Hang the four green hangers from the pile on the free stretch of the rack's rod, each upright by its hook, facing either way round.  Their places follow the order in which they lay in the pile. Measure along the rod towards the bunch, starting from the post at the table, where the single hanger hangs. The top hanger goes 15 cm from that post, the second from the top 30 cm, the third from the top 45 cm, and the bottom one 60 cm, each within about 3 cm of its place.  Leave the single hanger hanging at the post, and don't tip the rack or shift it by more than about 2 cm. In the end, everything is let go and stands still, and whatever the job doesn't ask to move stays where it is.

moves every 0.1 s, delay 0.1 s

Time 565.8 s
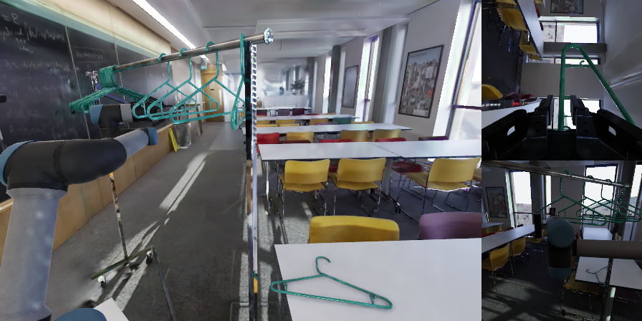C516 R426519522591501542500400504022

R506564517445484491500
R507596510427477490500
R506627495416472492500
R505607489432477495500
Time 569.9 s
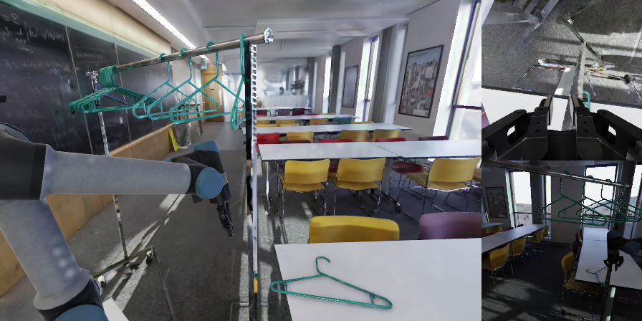C516 R492614420521596481497520598022

R474526419505516525500
R468526424507517525500
R464524432509517524500
R464521444510516521500
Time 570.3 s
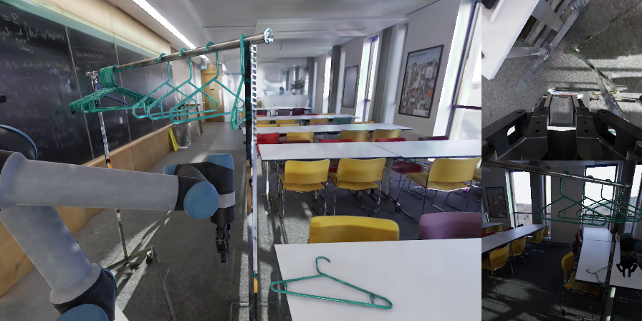C516 R487620399498598483507517598022

R468517458509514517500
R476512472507510512500
R484508483505507508500
R490505491503504504500
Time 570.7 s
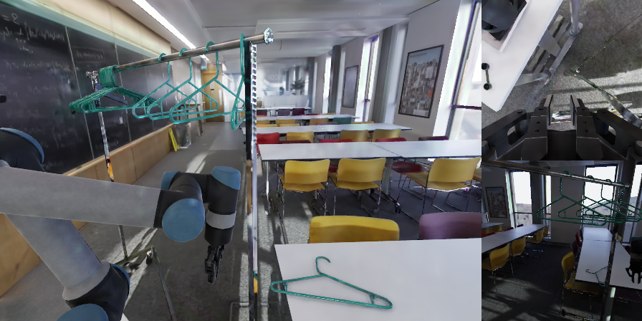C516 R480624387482598491516512598022

R495503496502502502500
R497502499
R498502500
R499502500
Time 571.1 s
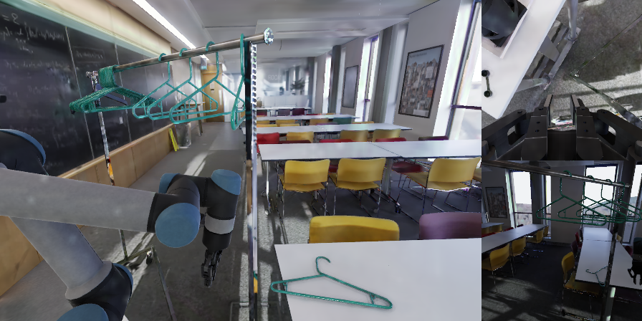C516 R478624386480598493518511598022

R499502501
R501500501
R508496503500500502500
R517491506501500504500
R530485510501499506500
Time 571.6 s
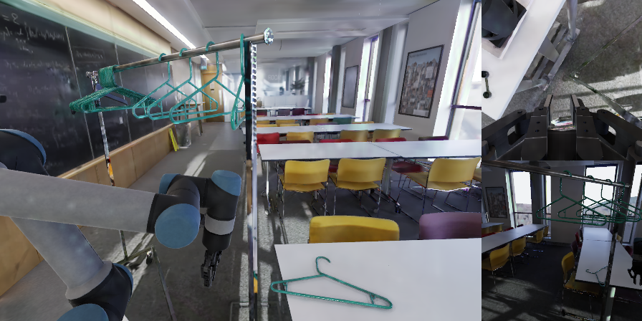C516 R478625386479597494518510598022

R543480515502499507500
R557477519503499509500
R569476523504499511500
R580478527505499513500
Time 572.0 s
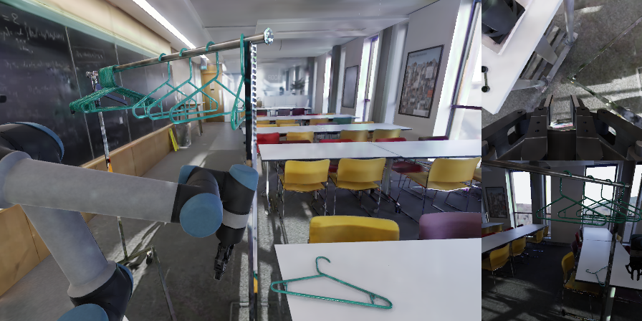C516 R487620389473596495517510598022

R590482530505500514500
R598489532505500515500
R604498534506500516500
R607508535506500517500
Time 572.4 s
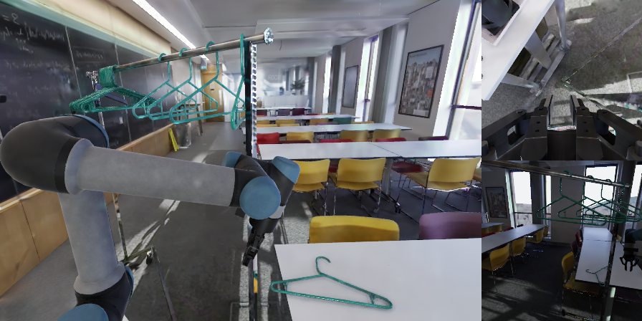C516 R507615396462593499516508598022

R607520536506501518500
R605531535506501518500
R601542534506502518500
R595552533506502518500
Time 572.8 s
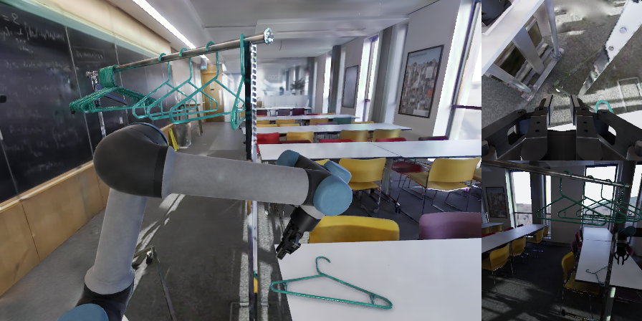C516 R533618405449586504516505599022

R587560531506502518500
R577566529506502517500
R566570526506502516500
R556571524505503515500
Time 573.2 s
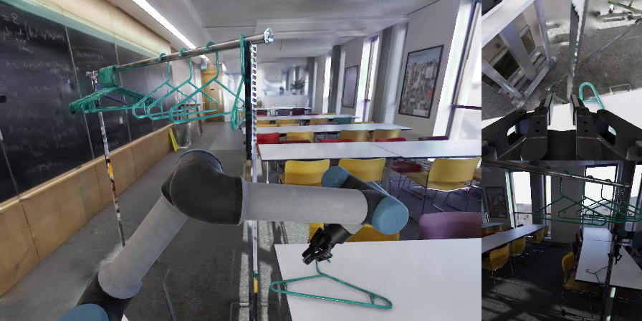C516 R554631412437577509517503599022

R545569521505503513500
R536565518504503512500
R527558514503502510500
R520548511502502508500
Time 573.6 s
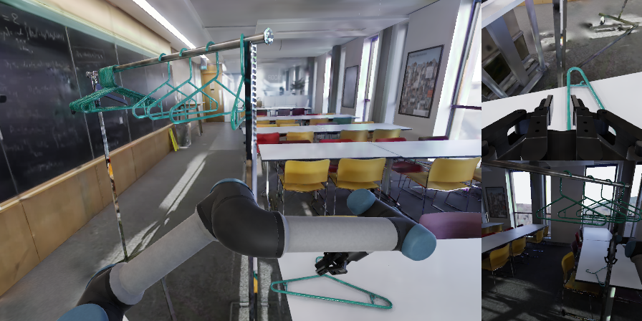C516 R566647418429569513519500598022

R513536508502501506500
R508524505501501504500
R504515503
R502509501
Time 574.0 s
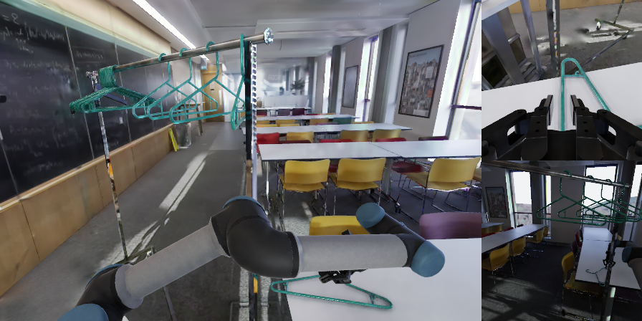C516 R570655420425565515520500598022

R501506501
R501505500
R501504500
R500504500
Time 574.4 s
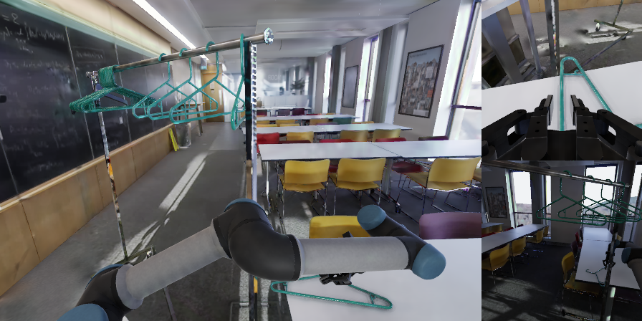C516 R570657420425564516521500598022

R500503500
hold
hold
hold
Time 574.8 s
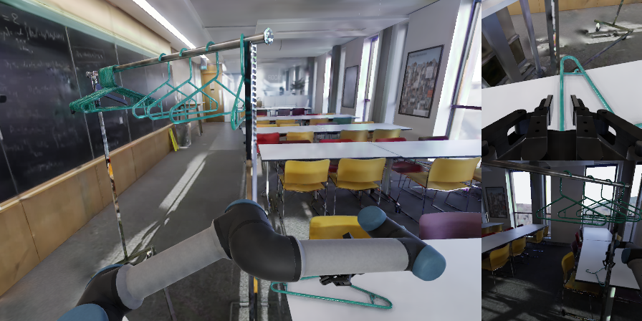C516 R570658420425564516521500598022

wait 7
R500514501
R500544500
R499559500
R499554500
R499540500
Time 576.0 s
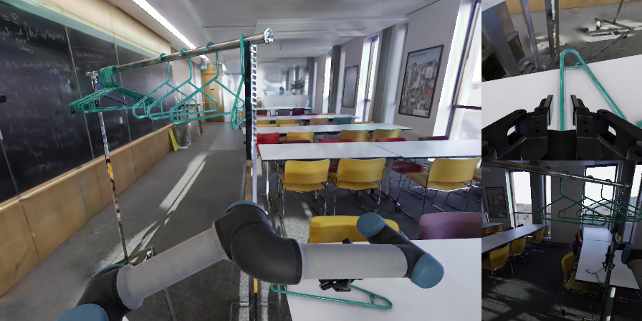C516 R570665420425564516521500598022

R499524500
R499513500
R499508500
R499505500
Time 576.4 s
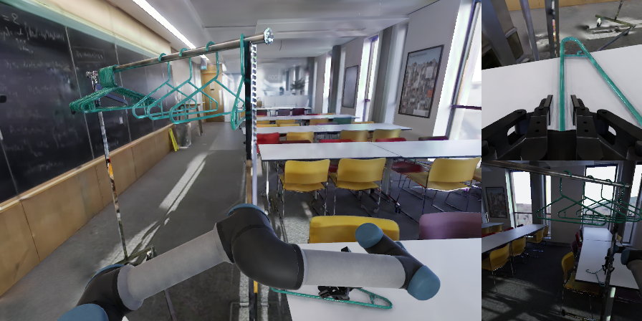C516 R570672420425564516521500598022

R499503500
hold
hold
hold
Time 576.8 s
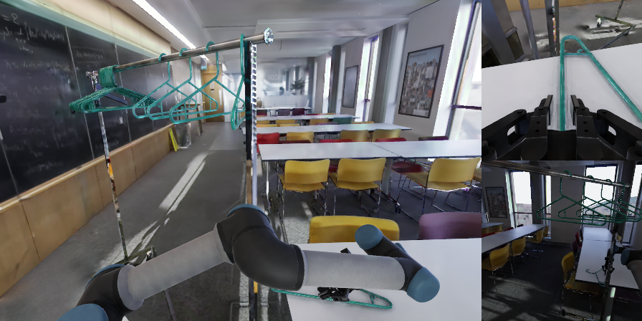C516 R570673420425564516521500598022

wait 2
R500503500
R500506501
R500508501
R500509501
R500507501
R500505500
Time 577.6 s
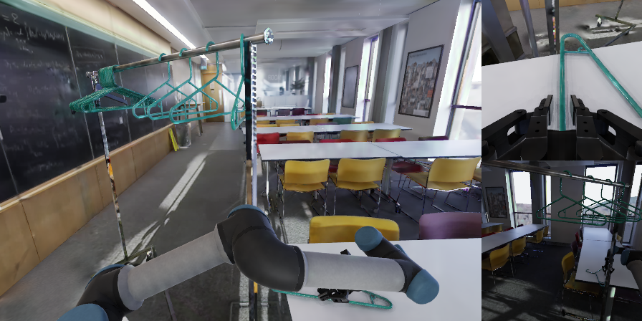C516 R570675420425564516521500598022

R500503500
R500502500
hold
R500502501
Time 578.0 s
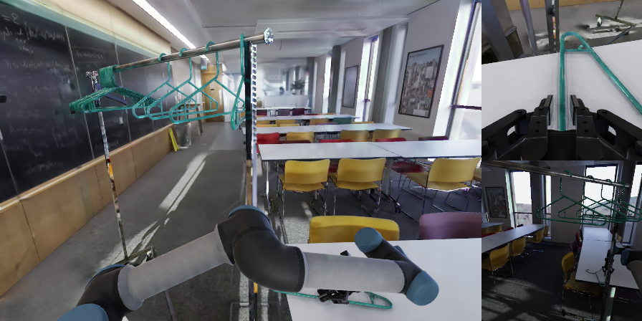C516 R570676420425564516521500598022

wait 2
R500501500500500500478
R500501500500500500478
R500501500500500500478
hold
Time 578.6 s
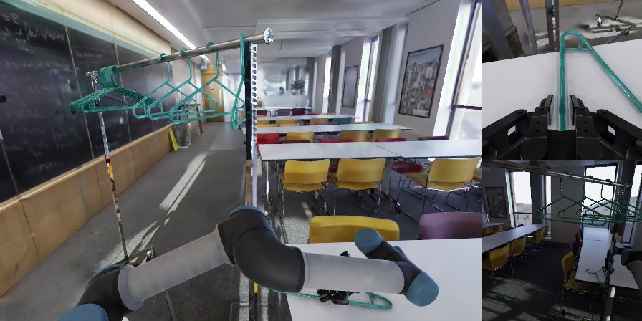C516 R570676420425564516521500598015

R500500500500500500491
R500499500500500500491
R500493500500500500491
R500487500
R500481500
R500476501
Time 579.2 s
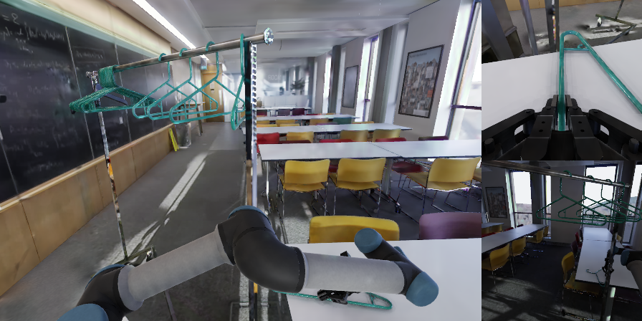C516 R570676420425564516521500598008

R501472501
R502472501
R502476501
R502481501
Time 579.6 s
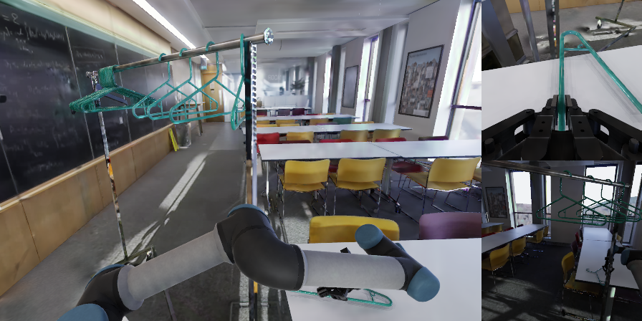C516 R569672420424563516520501598008

R502486501
R502489501
R502490501
R502491500
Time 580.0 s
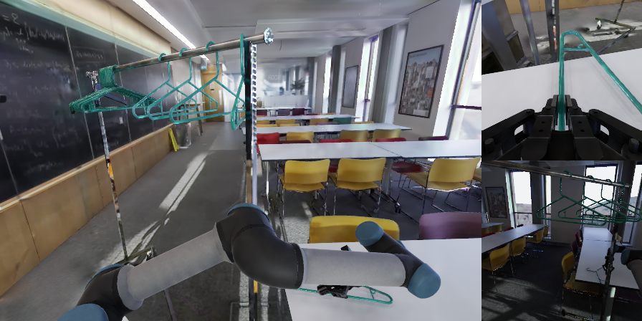C516 R569670420424563516520500598008

R502493500
R501496500
hold
hold
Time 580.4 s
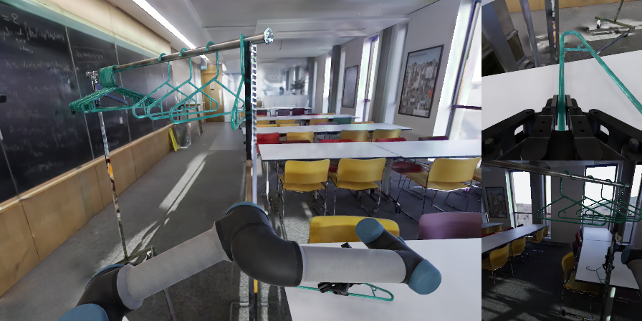C516 R570667420425564516520500598008

R500502500
R500502500
R500502500
R500503500
R499503500
R499503500
R499503500
R499503500
R499503500
R499503500
R499502500
hold
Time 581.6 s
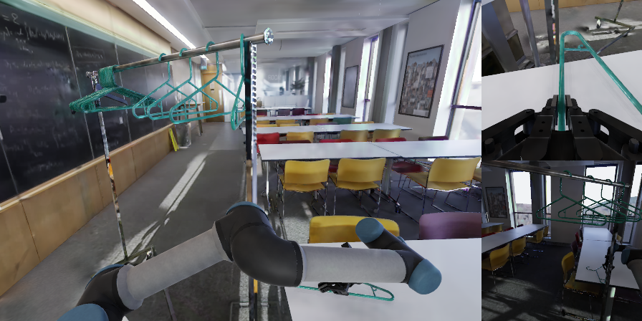C516 R570667420425564516521500598008

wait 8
R500496497499500499491
R498488491497499498491
R495474481494498495491
R491457468489496492491
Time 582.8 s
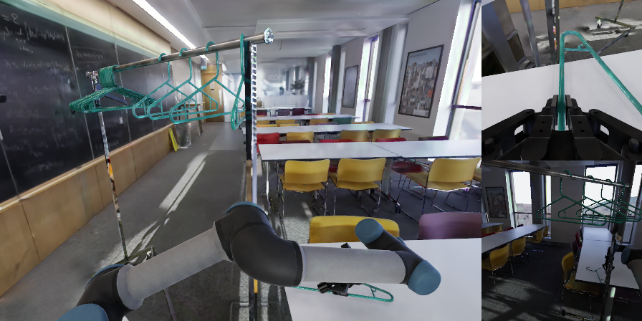C516 R569667420425564515520501598008

R486440455485495488491
R478425441480495485491
R469413429476495482491
R459405419473495479491
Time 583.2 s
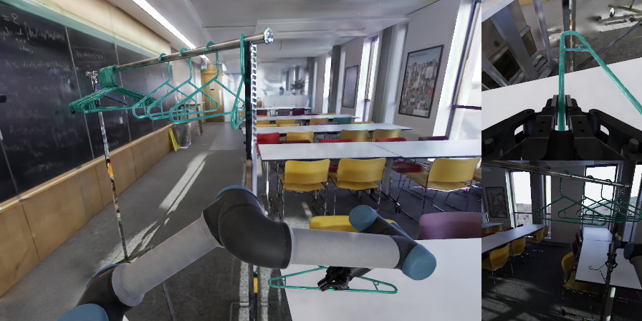C516 R566656410430571504517511598008

R466425435478496483491
R457423430476497481491
R448423425474498479491
R436419417471499475491
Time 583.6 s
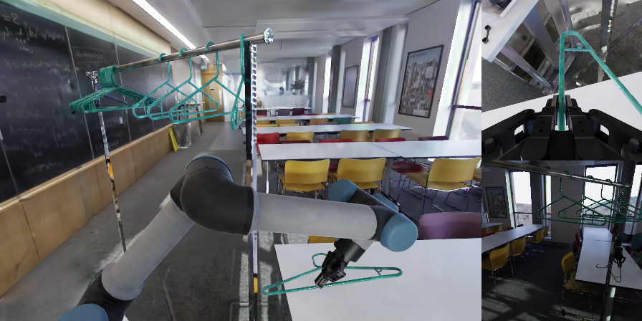C516 R557636394442580486516528595008

R447435432477500480491
R439437430476501478491
R433441429475501477491
R425443426474502475491
